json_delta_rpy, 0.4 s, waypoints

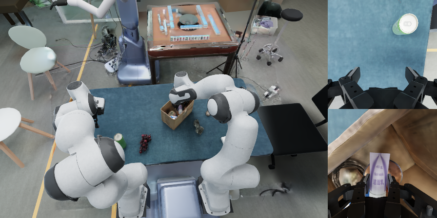R 545 -94 79, -12 -3 -99, 12 -99 1, 32. L 374 440 249, 0 0 -100, -100 -4 0, 85. Camera -181 38 1169, 56 -1 -83, -5 -100 -2

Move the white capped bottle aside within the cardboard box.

{"right": {"position": {"x": -2.2, "y": -1.3, "z": 46.2}, "rotation": {"roll": -0.1, "pitch": 0.5, "yaw": 0.0}, "grip": 0.00}}
